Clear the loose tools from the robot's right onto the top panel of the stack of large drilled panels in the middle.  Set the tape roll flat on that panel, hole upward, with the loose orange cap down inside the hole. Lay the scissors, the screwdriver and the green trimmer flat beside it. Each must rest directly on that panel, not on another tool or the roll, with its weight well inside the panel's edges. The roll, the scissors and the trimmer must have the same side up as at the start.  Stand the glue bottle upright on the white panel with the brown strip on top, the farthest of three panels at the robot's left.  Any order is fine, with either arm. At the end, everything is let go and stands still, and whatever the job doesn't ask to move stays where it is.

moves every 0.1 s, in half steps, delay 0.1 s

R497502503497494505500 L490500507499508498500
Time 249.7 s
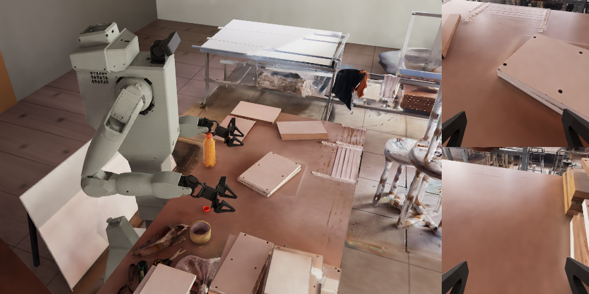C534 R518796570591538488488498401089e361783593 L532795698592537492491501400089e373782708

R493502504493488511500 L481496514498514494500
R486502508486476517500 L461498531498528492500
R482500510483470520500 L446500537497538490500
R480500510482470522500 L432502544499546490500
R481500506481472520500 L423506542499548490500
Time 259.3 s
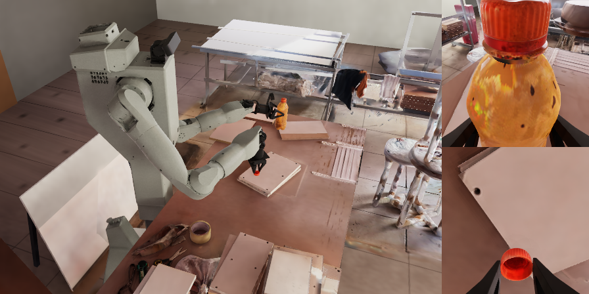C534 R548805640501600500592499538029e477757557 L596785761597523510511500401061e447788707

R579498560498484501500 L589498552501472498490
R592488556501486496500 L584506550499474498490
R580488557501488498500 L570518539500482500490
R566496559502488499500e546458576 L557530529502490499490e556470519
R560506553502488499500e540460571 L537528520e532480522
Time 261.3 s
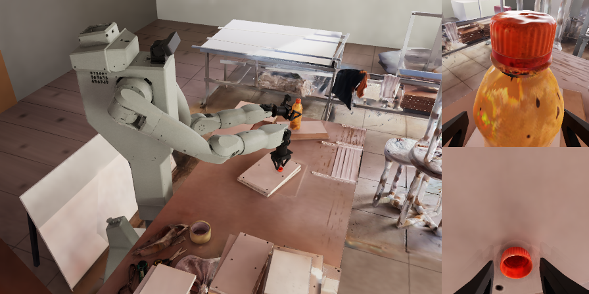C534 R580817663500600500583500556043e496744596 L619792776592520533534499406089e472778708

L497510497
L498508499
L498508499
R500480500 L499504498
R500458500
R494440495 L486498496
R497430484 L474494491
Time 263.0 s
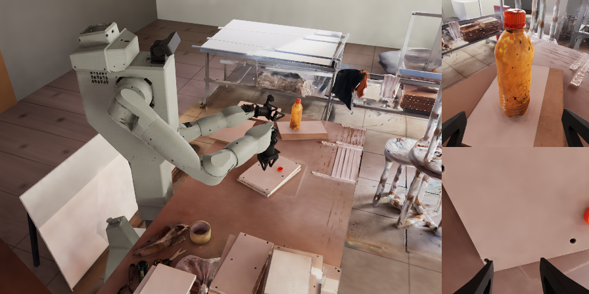C534 R557801638501600501582499557043e488742554 L591788766592521533533500406089e444790700

R433504418e459476400 Le493502517
R435500415 Le492502521
R443492415
R439496416 L498500507
R433502416500502500495
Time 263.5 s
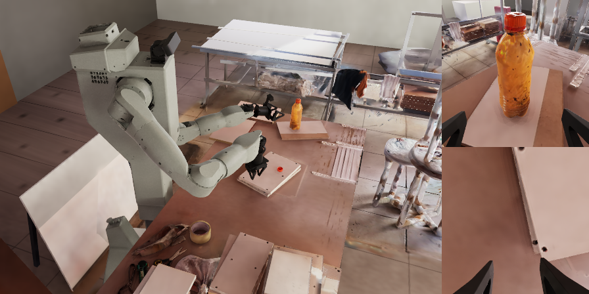C534 R543802622501600500582499557043e478739535 L591787765592521533534500406089e443790702

R431504416501502502495e437474415
R430502415e436470419 Le491502519
R432500414 Le489502520
R437494417
R435498417 L497500505
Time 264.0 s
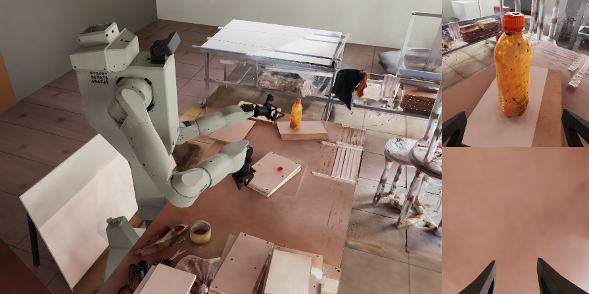C534 R525802602500600501583499556037e461734515 L591787765592521533533500406089e442790704

R433500418
R431502418
R432500420
R432500420
R432500420
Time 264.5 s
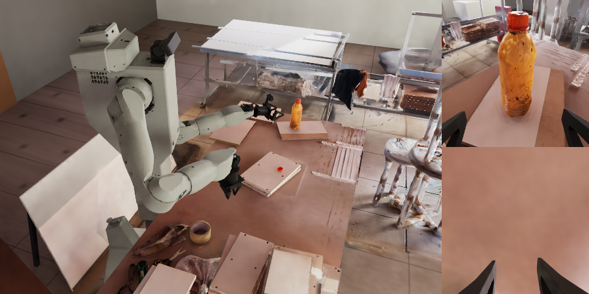C534 R511801586501600501583499556037e444727502 L591787766592521533534500406089e442790704

R432500420 Le494500514
R433502422 Le494500514
R433504422
R431510425
R434512426
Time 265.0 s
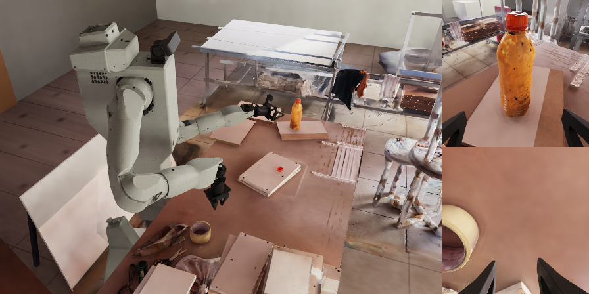C534 R496802569501600501583498556037e426717493 L591787766592521533534500406089e441790706

R450510444
R465506460
R486502481
R494500495
hold
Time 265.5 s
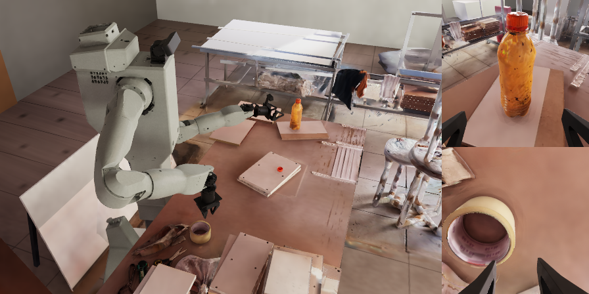C534 R487804559500600501583499555037e414709489 L591787766592521533534500406089e441790706

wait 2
R484504488
R468506478
R439510458498504501500
R424512442498506501500
R424514442
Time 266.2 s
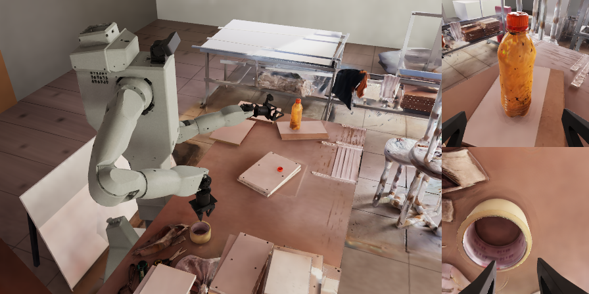C534 R481805555502600501583498555037e408705488 L591787766592521533534500406089e441790706

R432514447
R460520466
R478528484498502501500
R493538496
R498542501
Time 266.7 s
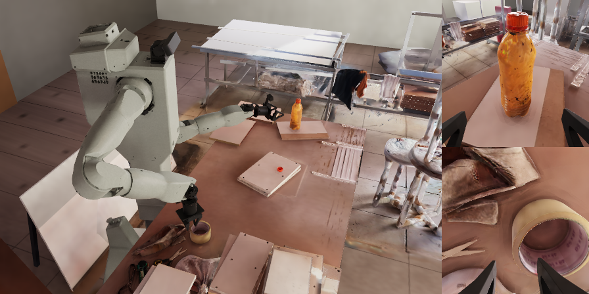C534 R469810547501600500584499554037e398698487 L591787766592521533534500406089e441790706

R500540500
R502534501
R502524499
R502516499
R502508499500500500463
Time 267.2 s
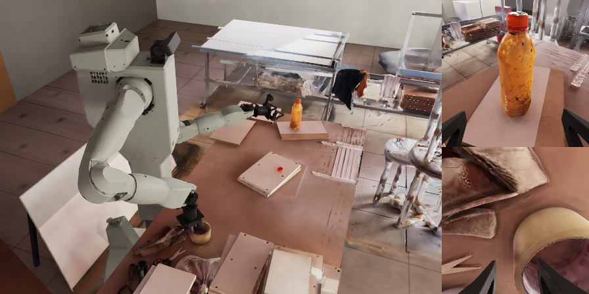C534 R469818547501600500584499554037e401702488 L591787766592521533534500406089e441790706

R501504498500500500463
R501502498500502500477
R499502498500502500489
R499502498500500500489
R499502498500500500489
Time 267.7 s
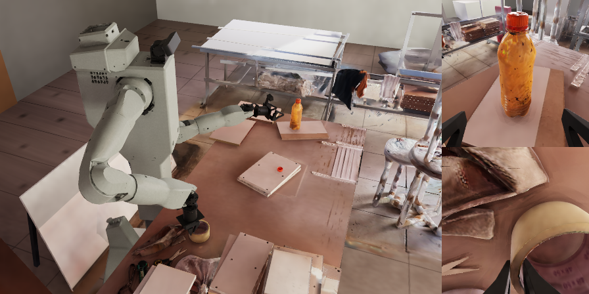C534 R469819547501600500584499554011e401702488 L591787766592521533534500406089e441790706

R506492498
R512484498
R525458501
R534434502
R538428501
R525440501
R508468500
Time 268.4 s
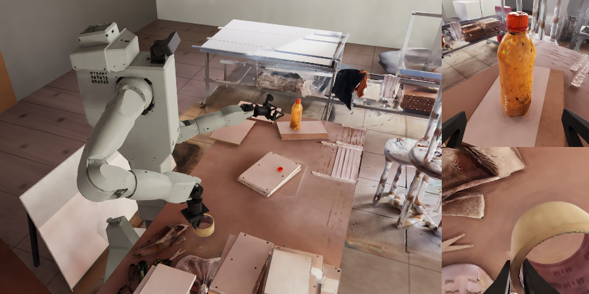C534 R475808547501600500584499554011e401700487 L591787766592521533534500406089e441790706

R502488501
hold
hold
R516486518
R532472538
R556468567
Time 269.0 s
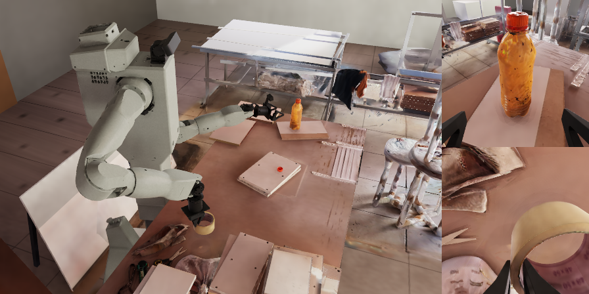C534 R475805547499600499585502553011e402700487 L591787766592521533534500406089e441790706

R578464585
R575476588
R569486584
R565494576
R564496575
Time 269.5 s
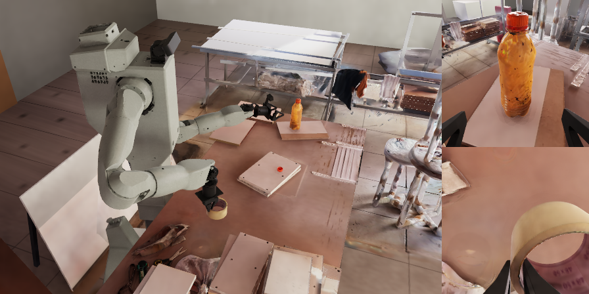C534 R490800565499600500584501554011e419712491 L591787766592521533534500406089e441790706

R567496576
R566496574e577566541
R569494575e577564546
R563502577
R549510579
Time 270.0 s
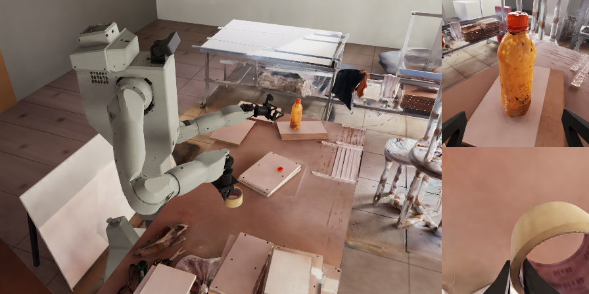C534 R507798581501600500585499553011e438726499 L591787766592521533534500406089e441790706

R562498580500496500490
R570492581
R572492581
R570496581
R569496582
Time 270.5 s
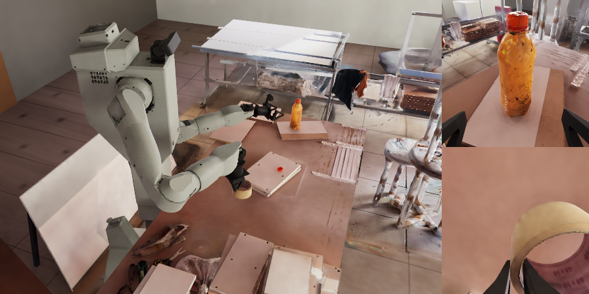C534 R520800599499600500584501555011e456735513 L591787766592521533534500406089e441790706

R571494583
R569494584
R569494584e578496572
R569494584e579490574
R575488584
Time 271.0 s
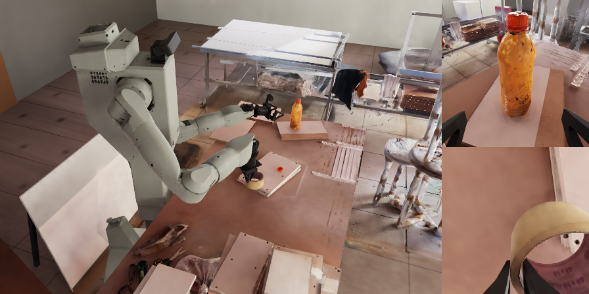C534 R537802619498600499584502555011e475739532 L591787766592521533534500406089e441790706

R578486585
R572490587
R568494586502496499490
R565492585e558480587
R565490583e556474590
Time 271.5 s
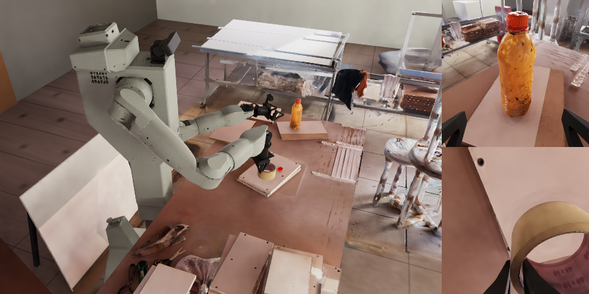C534 R554801638499600500584501555011e489738552 L591787766592521533534500406089e441790706

R572484579
R570486581
R555498571
R544506562
R527524540
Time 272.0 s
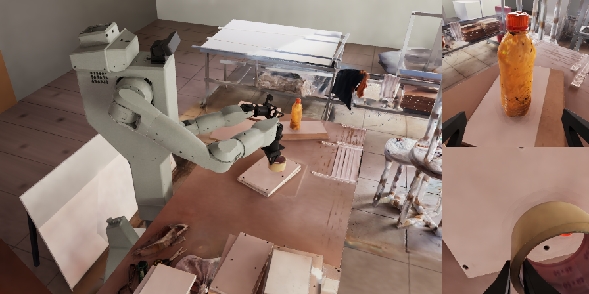C534 R567801653500600500583500556011e498736569 L591787766592521533534500406089e441790706

R516536524
R507540508e502504520
R499542502e500506513
R498530501
R503514503
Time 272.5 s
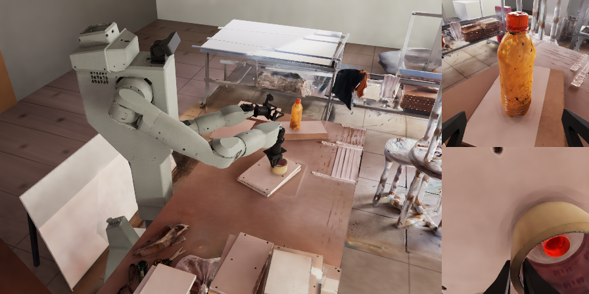C534 R570810656499600500583501555011e499737577 L591787766592521533534500406089e441790706

R502506506
hold
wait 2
R501500502500500500519
R501500502500500500519
R501500502500498500517
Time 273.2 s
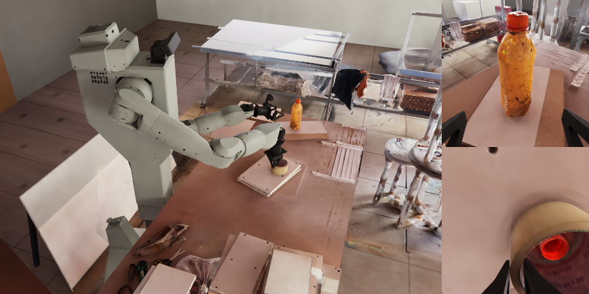C534 R571811657500600500583500555020e499737578 L591787766592521533534500406089e441790706

hold
hold
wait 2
R499480498
R500460500
R492444494
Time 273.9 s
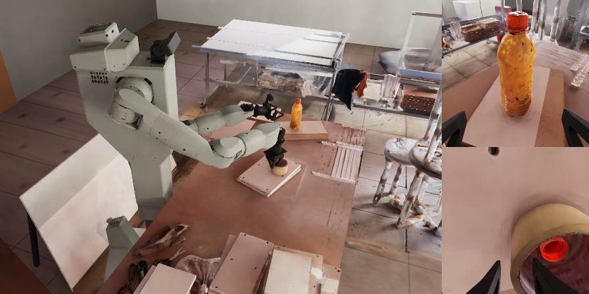C534 R569809657499600500582501557029e499736576 L591787766592521533534500406089e441790706

R493434485
R480450462499504498500
R467474447
R450492432500504500500
R436506421
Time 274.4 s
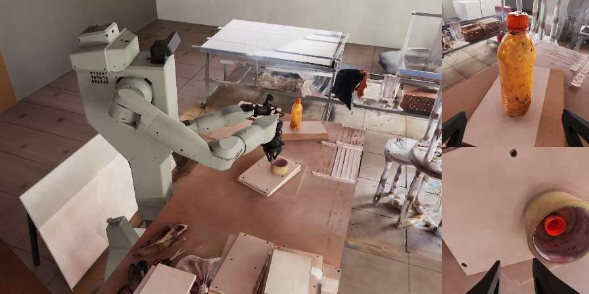C534 R566797652501600501583498555029e498733566 L591787766592521533534500406089e441790706

R428510415499504502500e463494398
R430510415499506502500e462490401
R433504416
R435500417500506500500
R433502416
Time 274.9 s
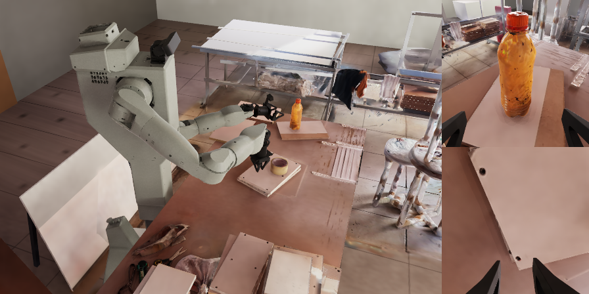C534 R548800634500600500585500553029e489732544 L591787766592521533534500406089e441790706

R430504415500506500500
R426506416
R426506416500504500500
R428506415500506500500
R426508416498506501500
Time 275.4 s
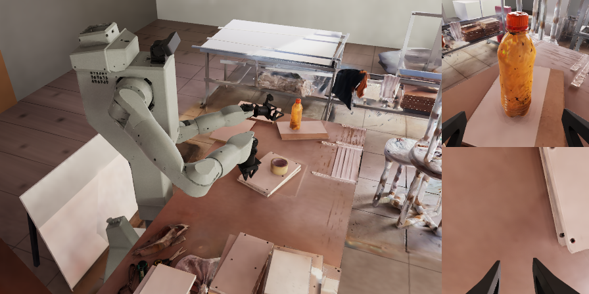C534 R532799616501600501587499550029e475730524 L591787766592521533534500406089e441790706

R426508416
R428506419498504501500
R430504421500506500500
R430504419501506502500
R428506419
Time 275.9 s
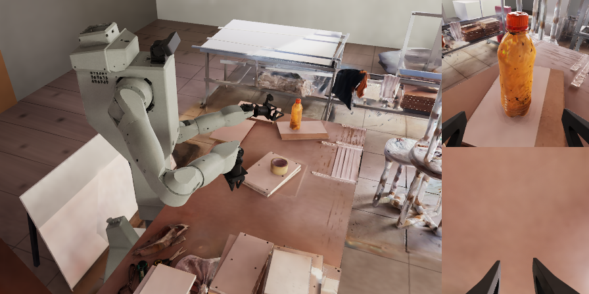C534 R514800595501600500589499546029e455725507 L591787766592521533534500406089e441790706

R430506419498504501500
R429506423498506501517
R429504423499506502517
R431504425501504502509
R431504425500504500500e401466463
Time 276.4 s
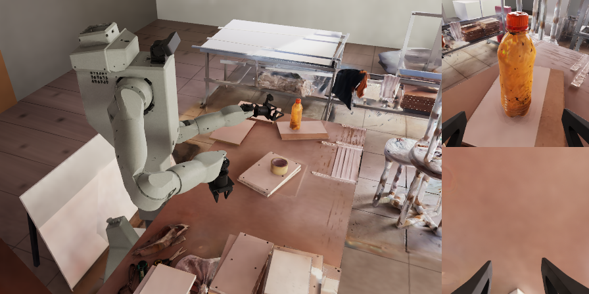C534 R500801580501600500590499543045e436719496 L591787766592521533534500406089e441790706

R429504425e400464467
R424506427499504502500
R426506426499506504500
R431502425499506502500
R433502424
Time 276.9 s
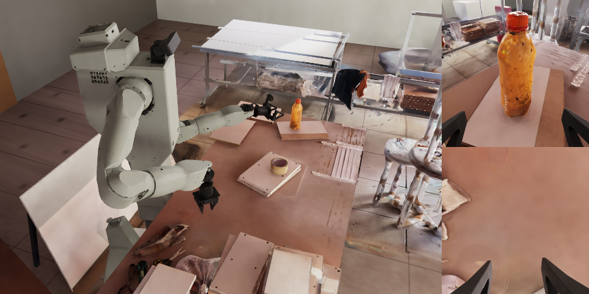C534 R484802561501600500591499541046e412707489 L591787766592521533534500406089e441790706

R429502425498506501500
R426504426499506502500
R425502424
R426500422499504502500
R423500419499506502500
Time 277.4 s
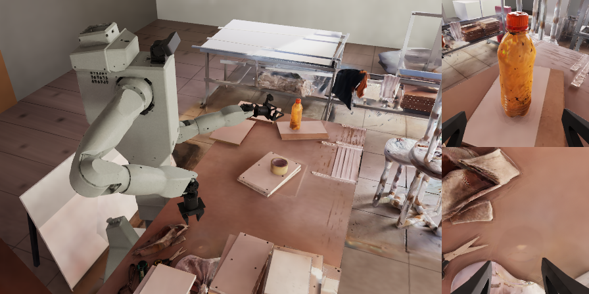C534 R469803546501600500592499538046e395694487 L591787766592521533534500406089e441790706

R423500417498506501500
R418500414498506501500
R411502406499508502500e441404520
R407502399499508502500e453400523
R392510386499506502500e460396527
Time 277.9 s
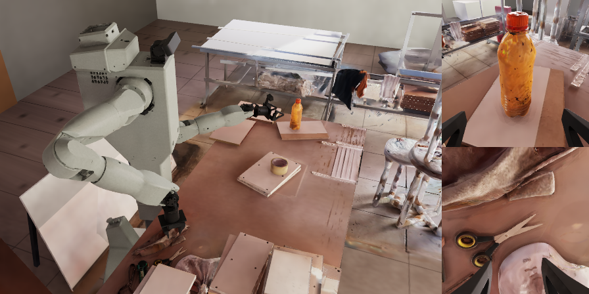C534 R452803528502600500594498535046e378677491 L591787766592521533534500406089e441790706

R368516368499508504500e461392531
R362532362496508507500e478416523
R377546376495506506500e500450513
R422542428
R459532467
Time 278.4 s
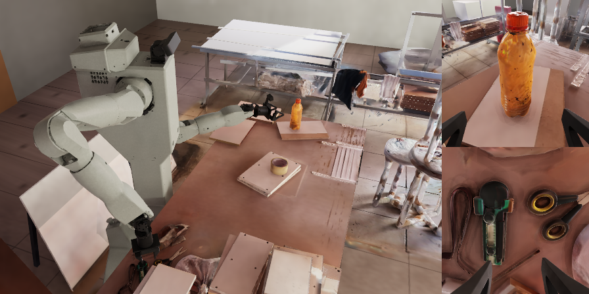C534 R425811500500600499595501530046e374661495 L591787766592521533534500406089e441790706

R489516491
R502506499e513498496
Re512496498
R494500502
R490502503
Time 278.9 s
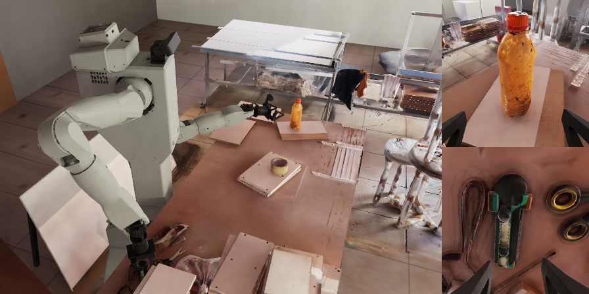C534 R425813499501600500595499531046e376661494 L591787766592521533534500406089e441790706

hold
hold
hold
R498516499500506500500
R494530495500512500500
R496546495500514500500
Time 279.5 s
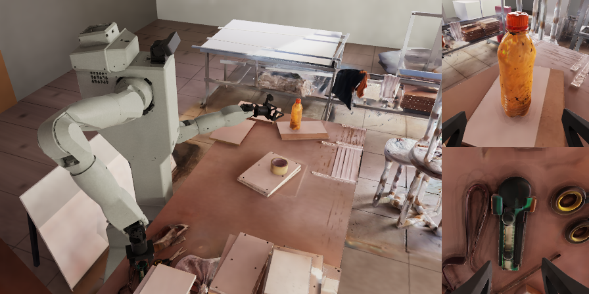C534 R424814499500600500596500528046e377662493 L591787766592521533534500406089e441790706

R499554498500512500500e535538483
R504550499500506500500e537536483
R496546501
R489534503
R493520504
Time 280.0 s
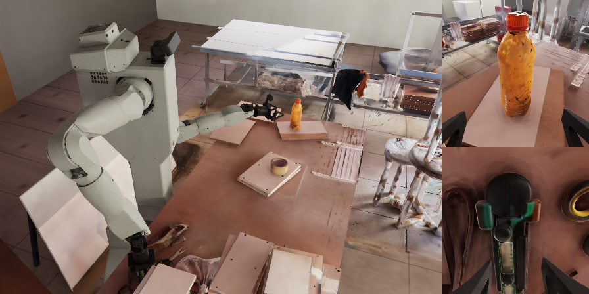C534 R424826499500600500598500522046e382670490 L591787766592521533534500406089e441790706

R502508499499500498469
R501502496499500498469
R501500496500500500482
R501500496500500500482
R501500496500500500482
R503490495
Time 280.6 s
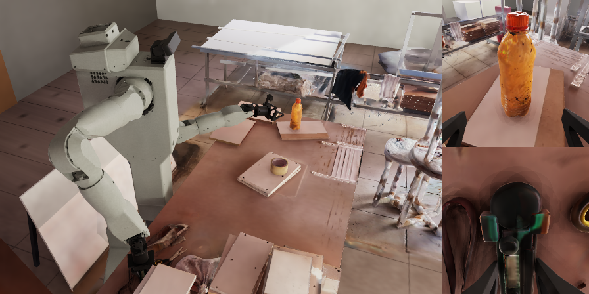C534 R424826499500600501598500522034e383671490 L591787766592521533534500406089e441790706

R505482496
R510460499
R513440500e497444511
R511440501e497444511
R501450498
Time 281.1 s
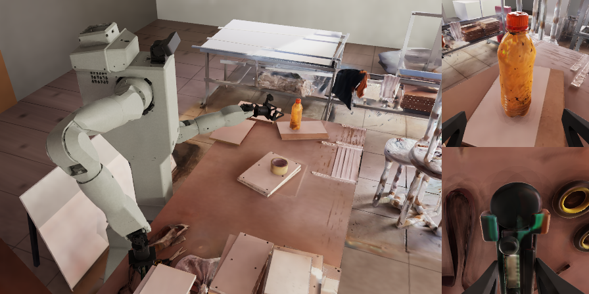C534 R427819498501600500598499522034e382666491 L591787766592521533534500406089e441790706

R486476502
R497488503
R499498502
R501500504
R502500506
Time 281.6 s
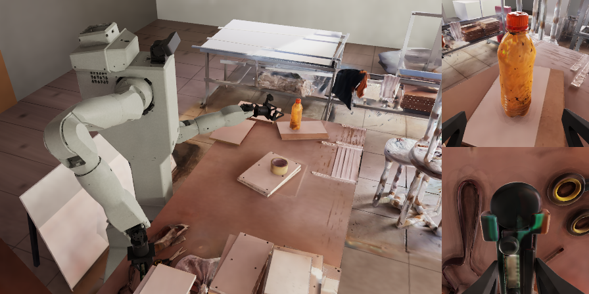C534 R426814497500600499598501522034e381661493 L591787766592521533534500406089e441790706

R502498506
R499500504
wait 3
R515482516
R531464533
R566448566
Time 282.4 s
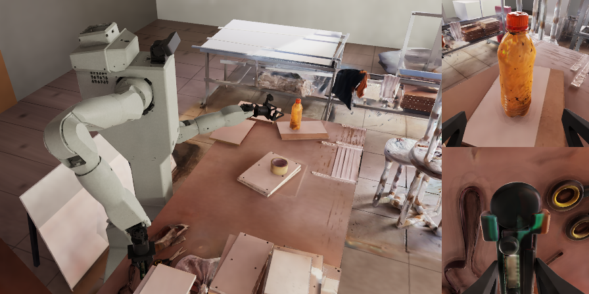C534 R428812502498600501598502522034e382661492 L591787766592521533534500406089e441790706

R585444581
R597464600501496496490
R597486607501494496490
R593504608501494498490e546582473
R589506607504494499490e553590476
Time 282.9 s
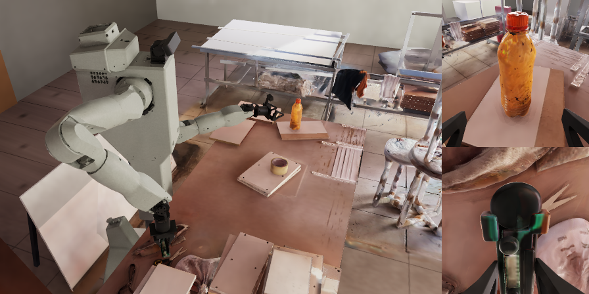C534 R447804520499600498597501523034e384666491 L591787766592521533534500406089e441790706

R577508596504494499490
R558512589503496503490
R565508585504496499490
R574504580503494497490
R573500574501494498490
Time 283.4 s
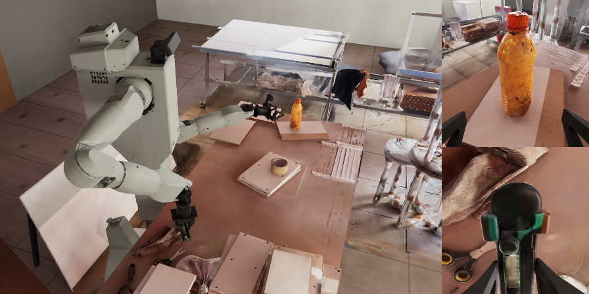C534 R465805541498600500596502527034e395688487 L591787766592521533534500406089e441790706

R569502575
R568504572501496498490
R567502570
R569500569503496495490
R569500569
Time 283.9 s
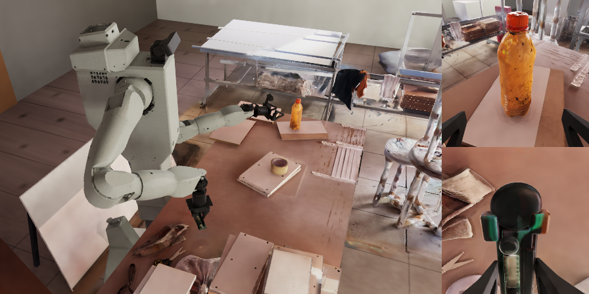C534 R479806557498600499595502530034e407711489 L591787766592521533534500406089e441790706

R567500570501496498490
R568500572e558594539
R570498573e559592543
R568502573503498497490
R559508576502496501490
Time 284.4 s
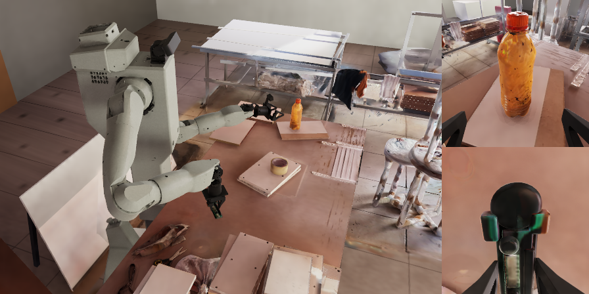C534 R495805572500600499595500533034e420730497 L591787766592521533534500406089e441790706

R567502576501496498490
R577494575501496496490
R577494575
R576496579501496498490
R577498581
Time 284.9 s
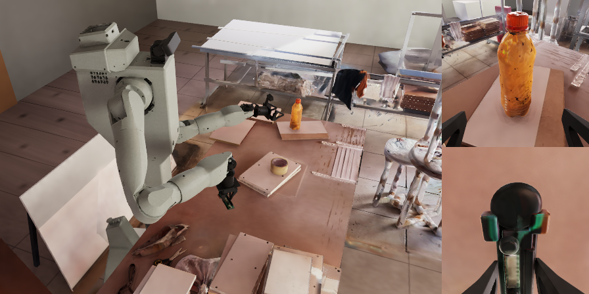C534 R510806589499600499593501535034e437745510 L591787766592521533534500406089e441790706

R576496586501496498490e593518560
R578496585501496498490e596508561
R588490584501494496490
R595488586503496495490
R585490589
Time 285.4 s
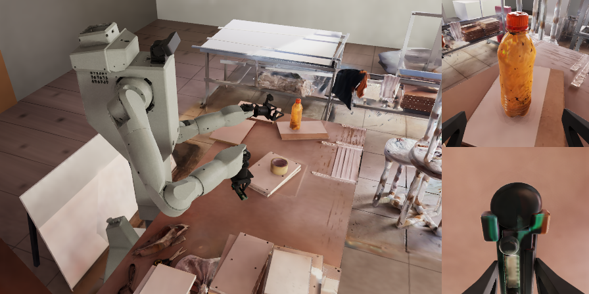C534 R527808607499600499592501538034e457750525 L591787766592521533534500406089e441790706

R575496590502496499490e588492576
R577498588499494498490e588482576
R584490585
R588490582501496496490
R574502578
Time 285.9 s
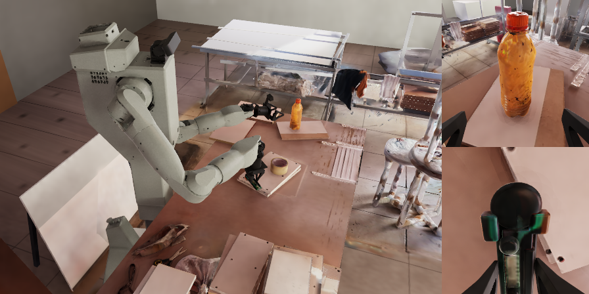C534 R544809626499600499591502541034e475750543 L591787766592521533534500406089e441790706

R550526560e544492564
R539540545e532494551
R522542523
R522532512
R511526507
